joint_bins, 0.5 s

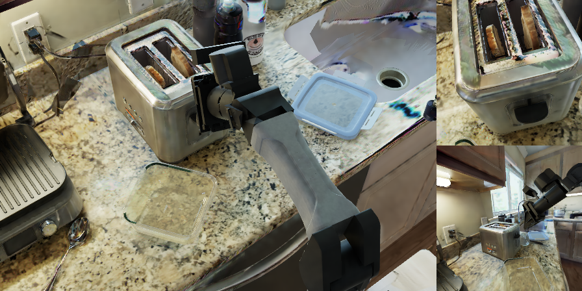R joints -11 89 96 -45 -3 8, 411 -65 218, 79 -11 -61, -23 -96 -13, 27. Camera -186 355 1025, 51 -38 -77, -60 -80 0

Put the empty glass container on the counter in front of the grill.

138 107 102 105 148 177 125
